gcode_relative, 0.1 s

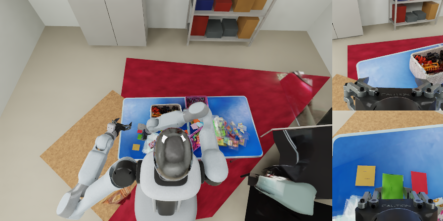R 347 212 56, 3 37 -93, 100 -7 0, 45. L 417 316 242, 77 -24 -59, -30 -95 -1, 101. Camera -117 35 1432, 46 -2 -89, 0 -100 2

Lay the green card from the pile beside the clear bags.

T1 G91 G1 X1.1 Y2.4 Z-3.4 A0.0 B-0.2 C0.1 S34.5
